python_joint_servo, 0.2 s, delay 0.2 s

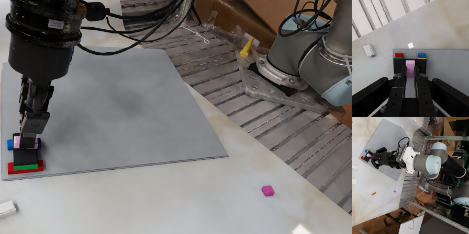R joints -18 -69 93 -122 -84 8, 668 -65 45, 18 6 -98, -39 -91 -13, 15. Camera 833 290 427, -65 -45 -61, -70 67 25
arm.servo_j([-0.312, -1.203, 1.625, -2.137, -1.464, 0.136])
arm.gripper.move(0.015)

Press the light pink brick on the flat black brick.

arm.servo_j([-0.298, -1.196, 1.616, -2.134, -1.479, 0.139])
arm.gripper.move(0.000)
